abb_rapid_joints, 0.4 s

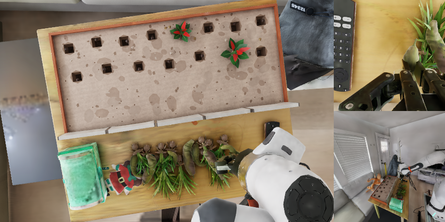R joints -7 -12 -5 -138 -2 124 -20, 445 -96 57, -3 1 -100, -17 99 1, 13. Camera 602 102 777, -6 -5 -100, 0 -100 5
MoveAbsJ [-7.0,-12.4,-5.2,-137.8,-1.7,124.2,-20.1], vmax, fine, tool0;
g_MoveTo 13.1;

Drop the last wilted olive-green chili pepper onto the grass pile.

MoveAbsJ [-7.0,-13.9,-5.1,-140.3,-2.1,127.4,-19.7], vmax, fine, tool0;
g_MoveTo 0.2;
